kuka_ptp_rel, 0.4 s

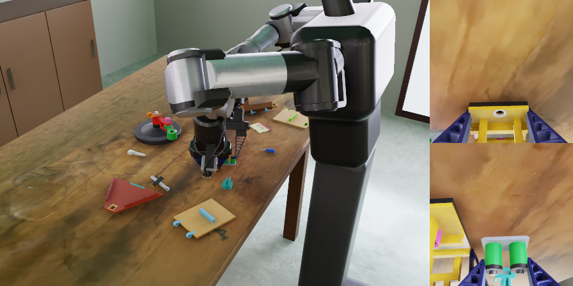R joints -78 -39 81 -96 -100 50 39, 273 71 36, -21 45 -87, -91 -42 0, 36. L joints -82 69 -98 -123 66 43 -108, 312 125 14, 12 -22 -97, 91 42 1, 48. Camera -241 1130 788, 40 -76 -51, -88 -47 0

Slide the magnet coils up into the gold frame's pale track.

R: PTP_REL {A1 0.21, A2 0.98, A3 -0.25, A4 1.74, A5 -0.35, A6 -0.01, A7 -0.65}
R: GRIP(0.0)
L: GRIP(3.2)
